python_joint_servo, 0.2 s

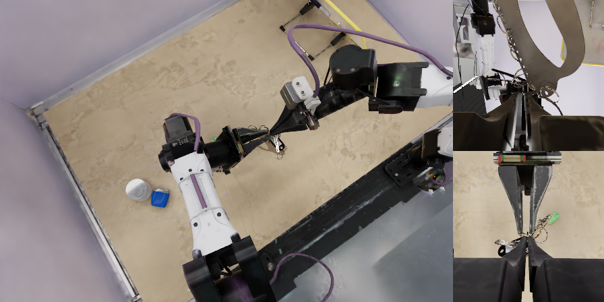R joints 43 86 63 -4 -32 -15, 264 53 212, 19 90 -39, 98 -21 -1, 2. L joints -11 99 69 -60 66 -90, 267 79 201, -19 -90 -40, 98 -20 -2, 10. Camera 159 252 809, 20 -14 -97, -55 -83 0
right.servo_j([0.749, 1.497, 1.097, -0.065, -0.561, -0.265])
right.gripper.move(0.002)
left.servo_j([-0.194, 1.736, 1.204, -1.040, 1.152, -1.578])
left.gripper.move(0.010)

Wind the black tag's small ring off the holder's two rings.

right.servo_j([0.753, 1.495, 1.094, -0.062, -0.561, -0.265])
right.gripper.move(0.000)
left.servo_j([-0.191, 1.748, 1.206, -1.038, 1.141, -1.574])
left.gripper.move(0.000)
